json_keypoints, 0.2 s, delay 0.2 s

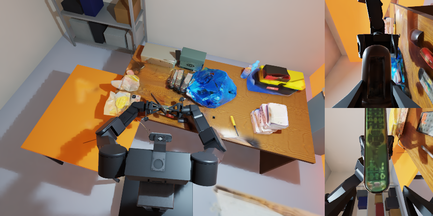R 466 -48 122, -8 99 -8, 7 -8 -99, 69. L 482 31 123, 1 -100 6, 7 -6 -100, 37. Camera -194 -16 1285, 50 2 -86, 8 -100 2
{"right": {"points": [476.3, -167.6, 131.6, 463.4, -45.1, 166.2, 469.5, -51.8, 77.5]}, "left": {"points": [481.7, 150.4, 115.8, 484.4, 29.0, 94.0, 480.5, 32.2, 151.1]}}

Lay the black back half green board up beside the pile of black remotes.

{"right": {"points": [475.9, -152.5, 132.8, 464.4, -30.0, 168.8, 470.4, -36.1, 79.3]}, "left": {"points": [481.3, 150.2, 115.5, 482.9, 29.9, 112.4, 481.5, 31.0, 132.3]}}
